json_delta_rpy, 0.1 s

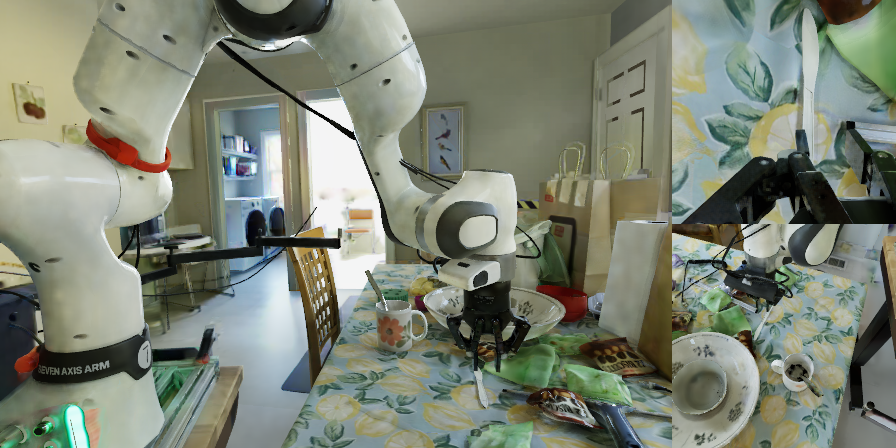R 588 127 56, 6 13 -99, 95 -31 2, 33. Camera 290 -489 380, 6 99 -10, 100 -6 -4

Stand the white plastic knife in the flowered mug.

{"arm": {"position": {"x": -1.2, "y": -2.1, "z": -3.0}, "rotation": {"roll": -0.2, "pitch": 0.2, "yaw": 0.0}, "grip": 0.39}}
